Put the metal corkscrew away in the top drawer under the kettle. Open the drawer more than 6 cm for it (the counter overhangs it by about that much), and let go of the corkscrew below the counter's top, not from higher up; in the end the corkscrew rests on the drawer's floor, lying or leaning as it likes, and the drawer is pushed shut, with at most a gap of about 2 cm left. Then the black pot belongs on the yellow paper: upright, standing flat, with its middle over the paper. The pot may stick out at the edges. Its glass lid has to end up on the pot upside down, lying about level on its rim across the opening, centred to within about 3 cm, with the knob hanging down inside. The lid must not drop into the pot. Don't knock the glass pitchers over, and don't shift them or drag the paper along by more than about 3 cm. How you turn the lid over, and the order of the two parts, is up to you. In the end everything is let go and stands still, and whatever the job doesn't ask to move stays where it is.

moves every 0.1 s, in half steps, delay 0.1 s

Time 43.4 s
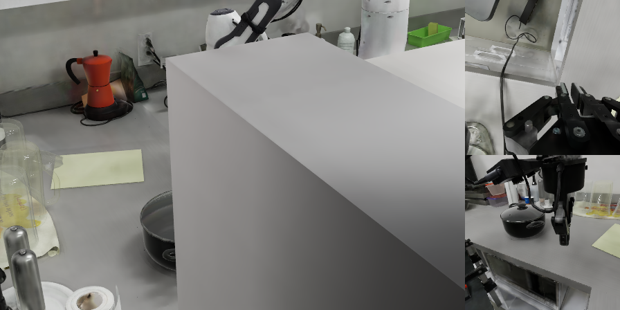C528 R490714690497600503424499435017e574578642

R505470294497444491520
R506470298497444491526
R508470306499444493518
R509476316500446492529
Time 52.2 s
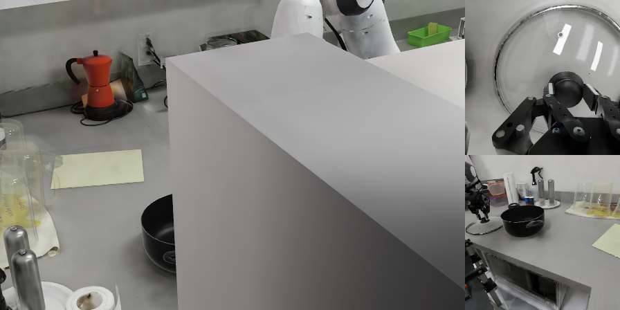C528 R521745539500600499576499435049e553591604

R493502501503500500520
R492498500501500501511
R494494500
R497492503
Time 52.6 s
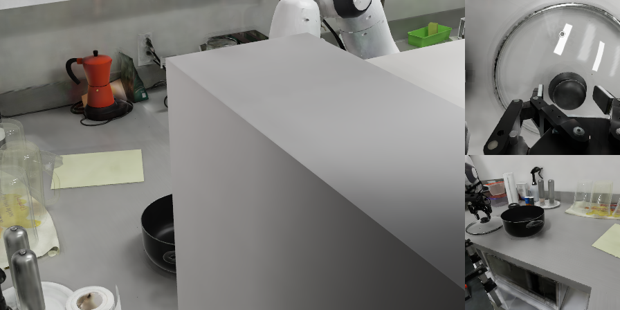C528 R521746539501600500575499434073e552592603

R500492503
R501494504
R501494504
R501494504
R500494506
R498494504
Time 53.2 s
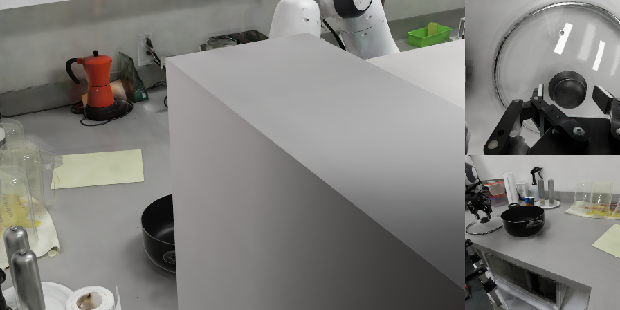C528 R521746539500600500575500434072e552592603

R500460503
R500426503
R496388520
R489364541
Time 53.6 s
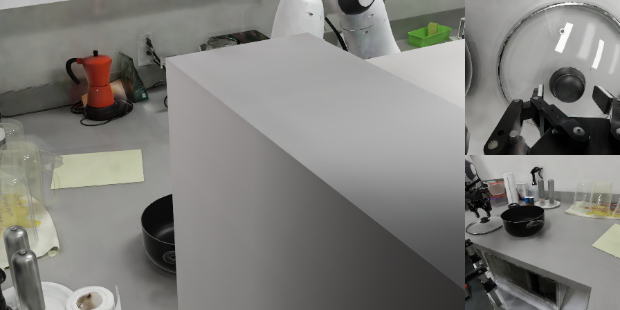C528 R520741538500600501575501434072e555589605

R479376577499492499500
R472398602500486500500
R466444625500478500490
R463478636499470499490
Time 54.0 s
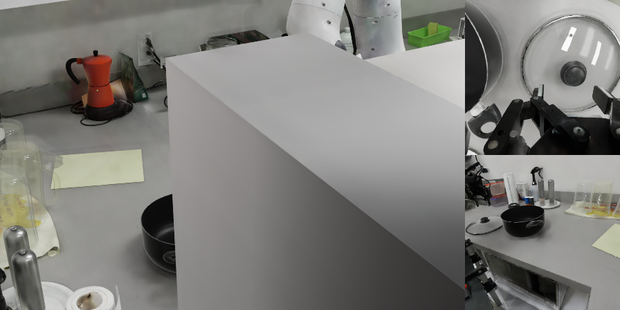C528 R514723546499600501577501436071e568580613

R460504641497466497486
R454514641497464497494
R448516635496464498489
R446516630493464498494
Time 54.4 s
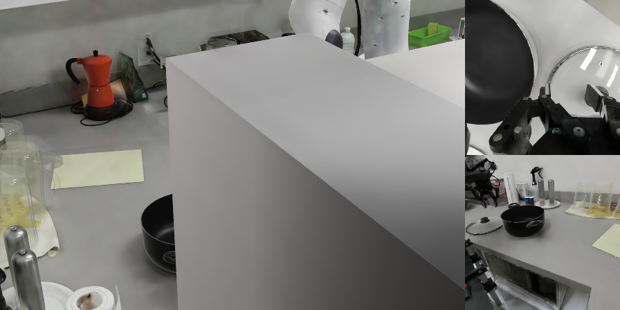C528 R507722567500600503586501450055e574578619

R463512586492474500500
R480508546493484501500
R495504513491492503500
R503504494493496504500
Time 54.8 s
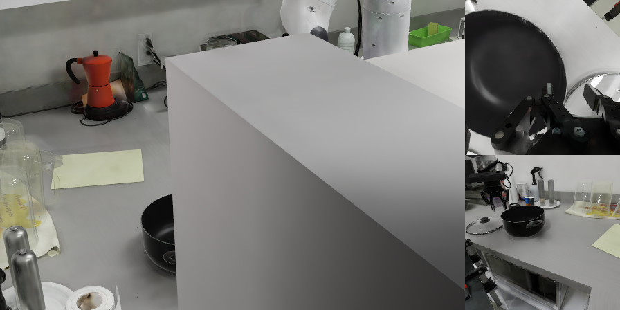C528 R501723582502600503592500460050e574577621

R503502494493496504500
R503502494494498503500
R503502497
hold
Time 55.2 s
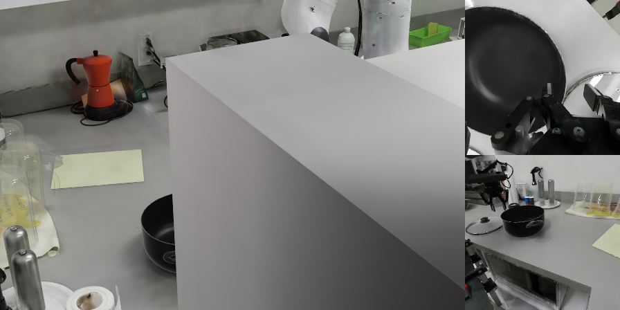C528 R502723581501600501592500461050e574577621

hold
hold
hold
hold
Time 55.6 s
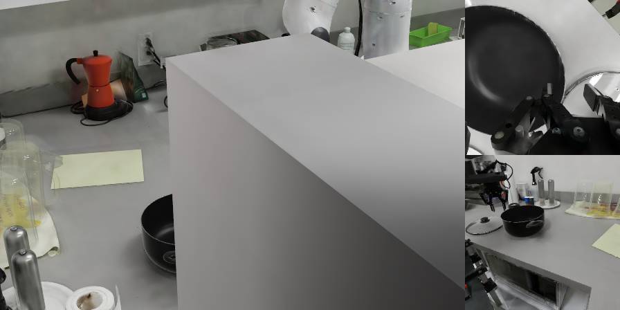C528 R502723581500600500592500461050e574577621

hold
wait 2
R499522493
R499546487
R498576489
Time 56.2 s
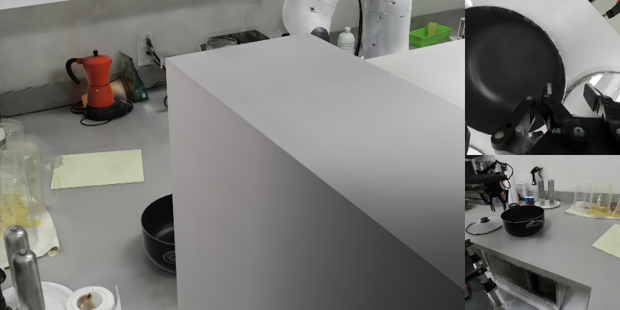C528 R502724581500600500592500461050e573578621

R499600490
R499596493
R497584494
R495560491
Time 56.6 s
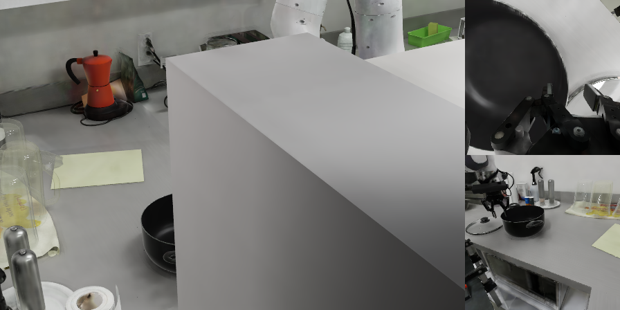C528 R503734581499600500592501462050e564581622

R489540488
R488524487
R488516490
R489514491501500501460
